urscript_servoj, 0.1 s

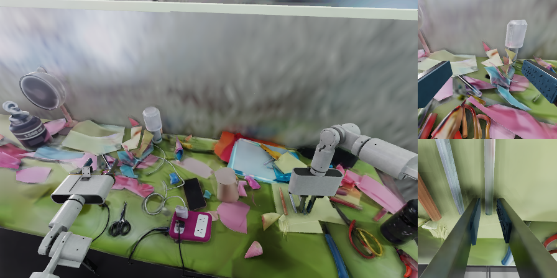R joints -21 68 10 -44 79 88 25, 451 -374 21, -21 0 -98, -5 -100 1, 20. L joints -79 -98 97 -103 35 11 -26, 579 412 146, 99 0 -13, 0 -100 -1, 94. Torso joints 255. Base. Camera 56 -1 730, 75 0 -66, 0 -100 0
servoj([-0.3720, 1.1906, 0.1726, -0.7719, 1.3865, 1.5405, 0.4350]) # right
rq_move(200) # right
servoj([-1.3776, -1.7043, 1.6953, -1.7987, 0.6098, 0.1994, -0.4483]) # left
rq_move(0) # left
set_torso([0.255])
set_base([0.000, 0.000, 0.0000])

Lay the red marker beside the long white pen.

rq_move(198) # right
set_base([0.000, 0.000, -0.0002])
